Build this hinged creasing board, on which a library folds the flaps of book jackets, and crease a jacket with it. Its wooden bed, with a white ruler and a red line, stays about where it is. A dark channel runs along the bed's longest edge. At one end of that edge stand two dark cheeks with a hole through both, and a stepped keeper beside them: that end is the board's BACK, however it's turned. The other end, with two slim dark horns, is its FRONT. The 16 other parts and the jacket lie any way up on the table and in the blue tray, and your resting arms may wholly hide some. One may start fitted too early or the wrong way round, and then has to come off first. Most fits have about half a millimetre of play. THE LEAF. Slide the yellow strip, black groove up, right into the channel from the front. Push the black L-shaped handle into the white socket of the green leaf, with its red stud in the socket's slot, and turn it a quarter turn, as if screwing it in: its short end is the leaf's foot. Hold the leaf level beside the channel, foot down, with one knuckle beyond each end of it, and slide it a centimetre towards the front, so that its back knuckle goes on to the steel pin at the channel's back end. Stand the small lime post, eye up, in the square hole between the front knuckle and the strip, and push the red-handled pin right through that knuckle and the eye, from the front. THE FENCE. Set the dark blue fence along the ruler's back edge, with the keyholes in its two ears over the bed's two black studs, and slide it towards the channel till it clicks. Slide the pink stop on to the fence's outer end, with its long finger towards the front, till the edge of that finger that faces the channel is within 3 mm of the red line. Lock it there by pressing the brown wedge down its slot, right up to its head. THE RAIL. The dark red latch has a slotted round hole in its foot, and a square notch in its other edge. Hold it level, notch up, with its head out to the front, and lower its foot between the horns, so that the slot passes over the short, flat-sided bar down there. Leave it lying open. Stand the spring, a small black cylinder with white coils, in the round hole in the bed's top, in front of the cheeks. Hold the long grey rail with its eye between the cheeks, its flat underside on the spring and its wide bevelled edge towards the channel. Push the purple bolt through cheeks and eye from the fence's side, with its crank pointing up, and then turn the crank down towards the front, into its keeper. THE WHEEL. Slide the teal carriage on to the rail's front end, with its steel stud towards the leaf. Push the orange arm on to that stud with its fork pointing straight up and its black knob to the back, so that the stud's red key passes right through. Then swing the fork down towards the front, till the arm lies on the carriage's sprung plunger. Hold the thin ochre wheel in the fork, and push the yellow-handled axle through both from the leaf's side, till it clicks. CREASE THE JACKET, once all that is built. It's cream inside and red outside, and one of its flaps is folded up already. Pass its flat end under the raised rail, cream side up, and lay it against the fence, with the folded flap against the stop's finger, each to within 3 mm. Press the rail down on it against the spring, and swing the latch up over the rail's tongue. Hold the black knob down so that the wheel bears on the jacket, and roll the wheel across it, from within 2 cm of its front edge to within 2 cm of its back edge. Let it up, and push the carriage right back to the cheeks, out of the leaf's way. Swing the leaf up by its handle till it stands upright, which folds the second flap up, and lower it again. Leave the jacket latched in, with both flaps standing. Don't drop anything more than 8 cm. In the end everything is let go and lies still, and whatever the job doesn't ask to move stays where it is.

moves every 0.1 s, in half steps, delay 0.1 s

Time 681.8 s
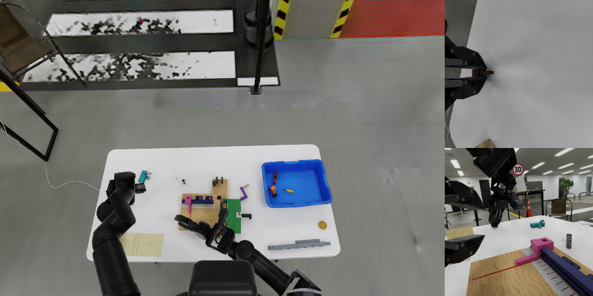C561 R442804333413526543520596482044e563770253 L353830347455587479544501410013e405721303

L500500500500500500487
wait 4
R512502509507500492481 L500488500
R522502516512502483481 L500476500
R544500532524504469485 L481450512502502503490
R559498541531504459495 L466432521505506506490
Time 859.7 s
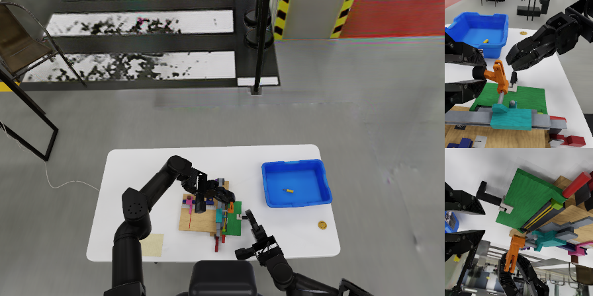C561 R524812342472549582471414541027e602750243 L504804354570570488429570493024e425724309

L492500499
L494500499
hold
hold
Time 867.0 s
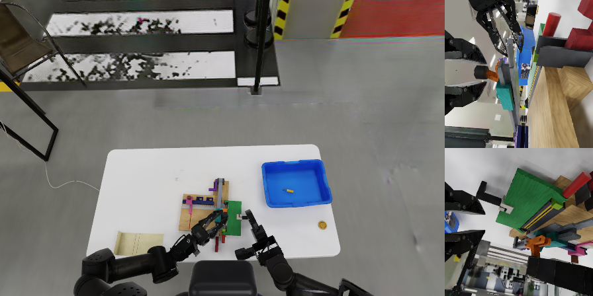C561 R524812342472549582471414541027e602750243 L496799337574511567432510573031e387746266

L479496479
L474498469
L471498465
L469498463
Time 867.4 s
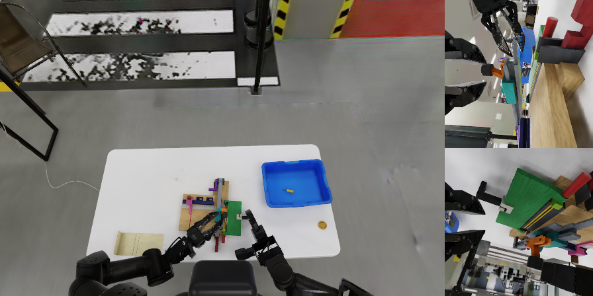C561 R524812342472549582471414541027e602750243 L491798334573511567432510573031e383744264

L475498467
L479500473
L491500482
L499502488
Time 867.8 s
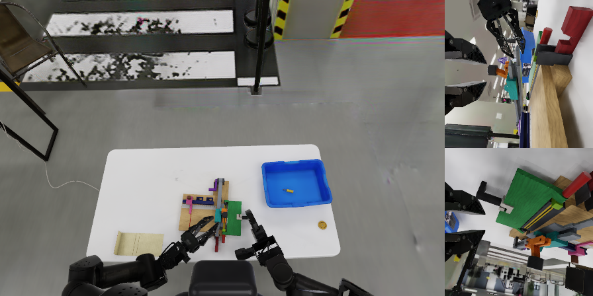C561 R524812342472549582471414541027e602750243 L486797330573511567432510573031e380741261

L502500493
L504500495
L504500495
L502502496
hold
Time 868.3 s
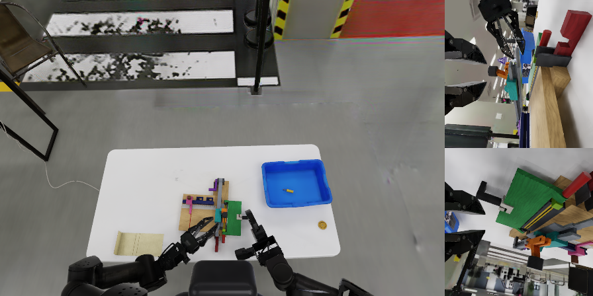C561 R524812342472549582471414541027e602750243 L486797329573511567432510573031e380741260

hold
hold
hold
R522500499494502499540
R542502496486504498540
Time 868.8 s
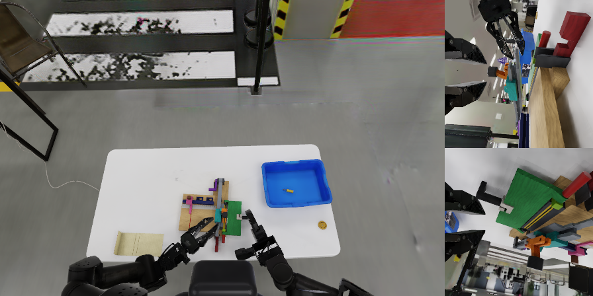C561 R524813342472550582471414542031e603749243 L486797329574511567432510573031e380741260

R588500494475510497531
R617498492465514497513
R634492494462516493500
R632488495462516493500
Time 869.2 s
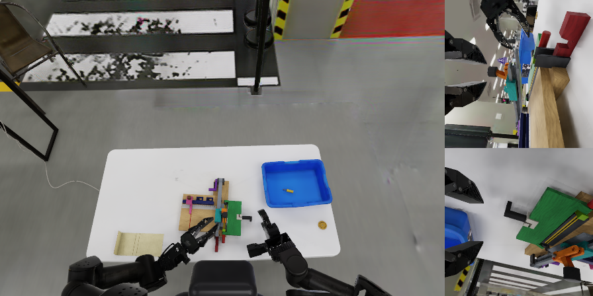C561 R542815339479568571474426563066e612738243 L486797329574511567432510573031e380741260

R632490495462516493500
R636488497462516493500
R637488499462516493500
R641488504464516492500
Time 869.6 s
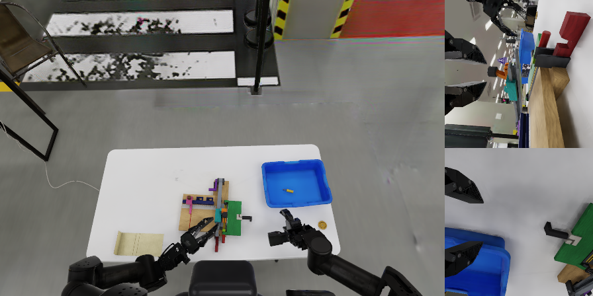C561 R568815335488587548481450585067e620720246 L486797329574511567432510573031e380741260

R640490502464516492500
R641490501462518493500
R641490501462518493500
R640490502462518493500
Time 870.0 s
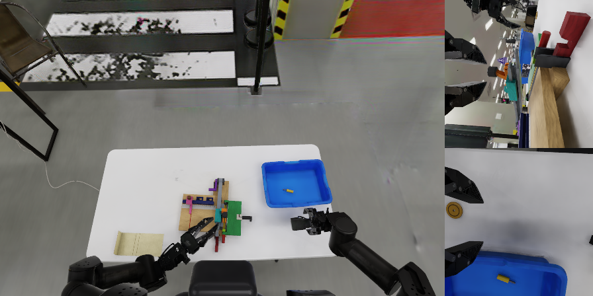C561 R595815332496598521489479597067e622713248 L486797329574511567432510573031e380741260

R611502504470516497500
R587508509480514497500
R545514506489506498500
R515516506e489528506
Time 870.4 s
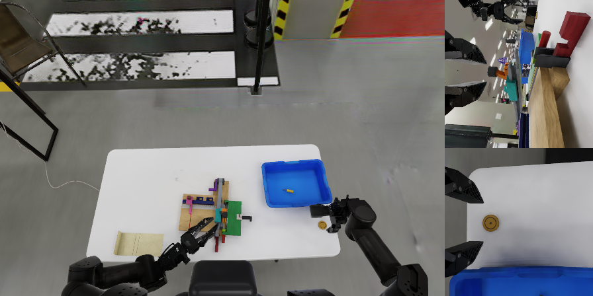C561 R615816332500600501498499600067e619719252 L486797329574511567432510573031e380741260

R500510503e494518499
hold
hold
hold
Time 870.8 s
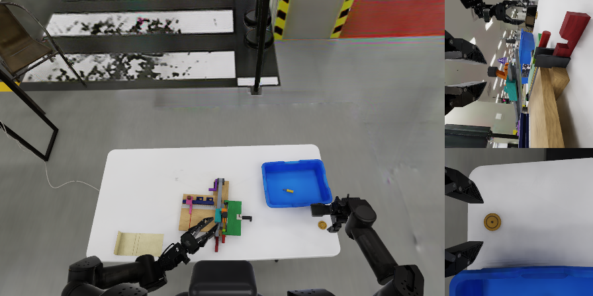C561 R616818332500600500499500600067e618723253 L486797329574511567432510573031e380741260

hold
R502524499
R502542499
R496548495
R499538498
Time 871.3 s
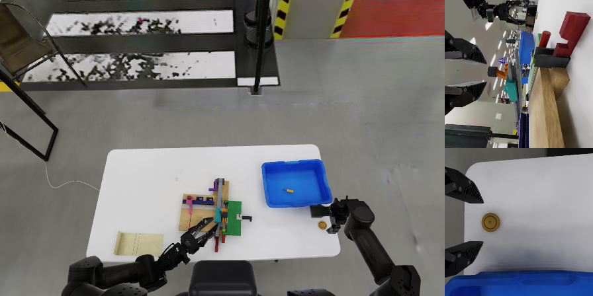C561 R617823332500600500499500600067e617725253 L486797329574511567432510573031e380741260

R500522500
R500518500
R500518503
R498518501
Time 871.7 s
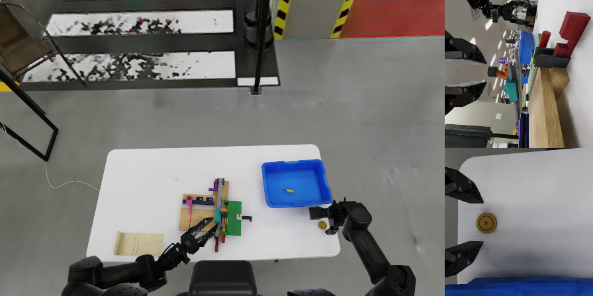C561 R617828332500600500499500600067e616728254 L486797329574511567432510573031e380741260

R498516501
R500514503
R498514501
R500514503
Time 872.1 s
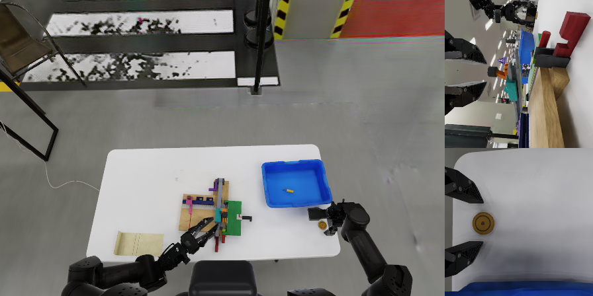C561 R616831332500600500499500600067e614730255 L486797329574511567432510573031e380741260

R498508501
hold
hold
hold
